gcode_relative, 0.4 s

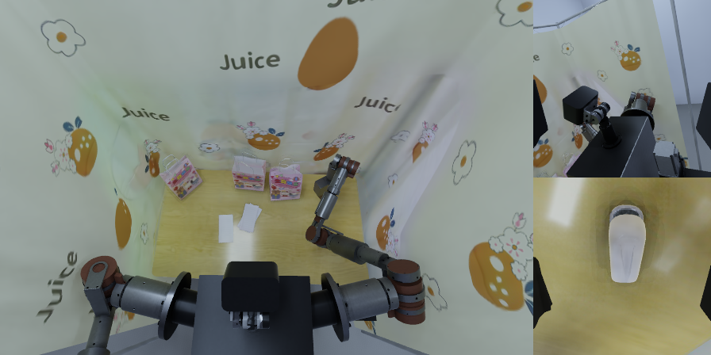R 457 -328 78, -12 -7 -99, 47 -88 1, 72. L -314 262 872, 42 -91 3, -86 -40 -32, 72. Camera 1 -24 1309, 40 0 -92, 1 -100 1

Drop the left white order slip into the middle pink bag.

T2 G91 G1 X-5.1 Y1.8 Z-5.8 A0.2 B-0.7 C1.0 S71.9
